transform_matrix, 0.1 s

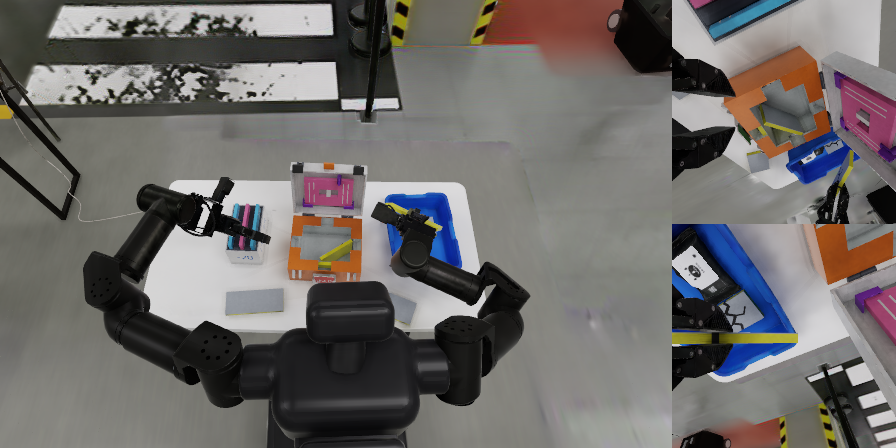R 526 -257 205, 64 -16 -75, 66 -39 64, 13. L 441 216 228, 2 -70 -71, -48 -63 61, 35. Camera -129 30 1339, 49 -3 -87, -3 -100 2
right matrix: 0.393 0.663 0.637 0.526 0.908 -0.387 -0.157 -0.257 0.142 0.640 -0.755 0.205; gripper: 0.013
left matrix: 0.878 -0.478 0.018 0.441 -0.330 -0.633 -0.700 0.216 0.346 0.609 -0.713 0.228; gripper: 0.035

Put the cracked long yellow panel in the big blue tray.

right matrix: 0.594 0.444 0.671 0.526 0.781 -0.518 -0.349 -0.296 0.193 0.732 -0.654 0.173; gripper: 0.000
left matrix: 0.878 -0.478 0.017 0.441 -0.330 -0.631 -0.702 0.216 0.346 0.611 -0.712 0.228
